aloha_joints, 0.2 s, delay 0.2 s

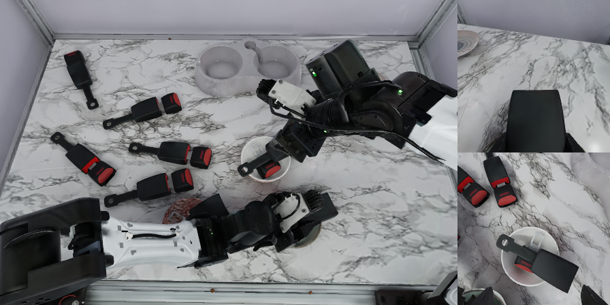R joints 41 96 84 -46 -9 -16, 308 -104 196, 30 47 -83, 85 -52 1, 73. L joints -73 126 69 36 -5 -2, 176 -161 86, 34 -88 -34, -93 -36 0, 49. Camera 1 -6 720, 44 2 -90, 1 -100 -1
[-1.281, 2.196, 1.213, 0.634, -0.083, -0.043, 0.51, 0.708, 1.669, 1.459, -0.797, -0.165, -0.277, 0.78]

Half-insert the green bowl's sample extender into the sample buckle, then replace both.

[-1.215, 1.948, 1.181, 0.304, 0.138, 0.136, 0.05, 0.713, 1.664, 1.451, -0.795, -0.161, -0.269, 0.78]
